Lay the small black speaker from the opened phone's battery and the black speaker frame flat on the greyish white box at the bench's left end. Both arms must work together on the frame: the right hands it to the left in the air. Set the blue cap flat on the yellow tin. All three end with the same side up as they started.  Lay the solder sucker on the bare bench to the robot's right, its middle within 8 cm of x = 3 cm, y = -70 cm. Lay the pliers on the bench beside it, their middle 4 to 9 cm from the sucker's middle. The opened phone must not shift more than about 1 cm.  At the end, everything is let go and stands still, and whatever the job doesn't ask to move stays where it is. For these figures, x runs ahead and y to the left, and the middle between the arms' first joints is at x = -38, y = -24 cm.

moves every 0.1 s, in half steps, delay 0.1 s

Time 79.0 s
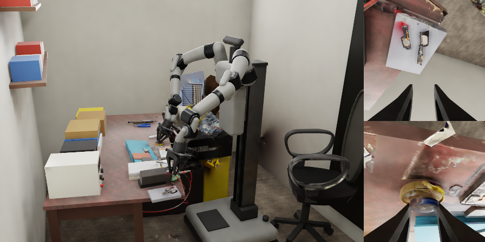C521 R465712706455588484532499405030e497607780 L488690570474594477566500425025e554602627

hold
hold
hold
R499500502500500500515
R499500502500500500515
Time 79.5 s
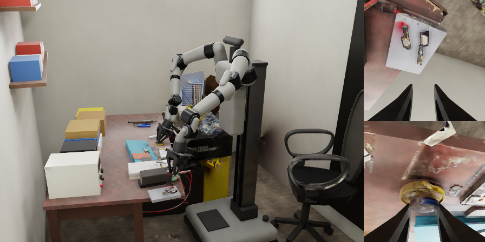C521 R465712706455588484532500405031e497607780 L488690570474594477566500425025e554602627

R499500502500500500512
hold
hold
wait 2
R500480500
R500460500
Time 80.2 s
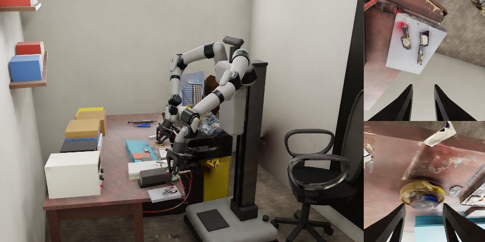C521 R464712706455588484532500405043e497606780 L488690570474594477566500425025e554602627

R507434505
R513414505
R520408509501500503500
R523408512
R525424513499500502500
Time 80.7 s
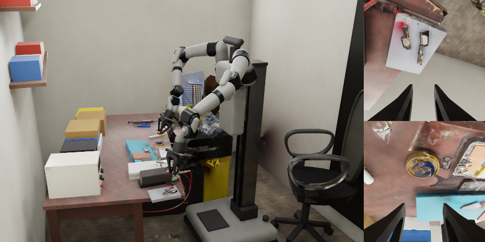C521 R468695707454587484532500405043e501596785 L488690570474594477566500425025e554602627

R522438514
R511468512
R506490506
R504498501
hold
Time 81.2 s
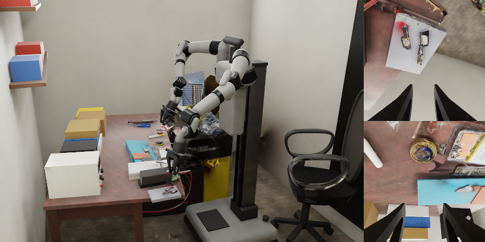C521 R471685709452586483533499406043e506588789 L488690570474594477566500425025e554602627

R503500503
R503500503
hold
hold
hold
hold
